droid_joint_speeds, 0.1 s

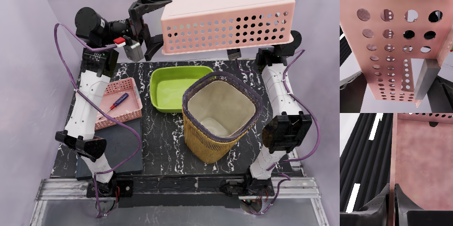R joints 0 103 107 54 -71 -114, 384 -148 592, 16 95 26, -98 13 14, 6. L joints -20 100 130 4 71 44, 309 28 610, -8 -98 18, -23 -16 -96, 81. Camera -181 25 951, 51 1 -86, -1 -100 -2

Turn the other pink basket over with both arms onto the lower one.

[-0.02, 0.00, 0.02, -0.10, 0.13, 0.01, 0.54, -0.03, 0.00, 0.01, 0.05, 0.01, -0.02, 0.54]
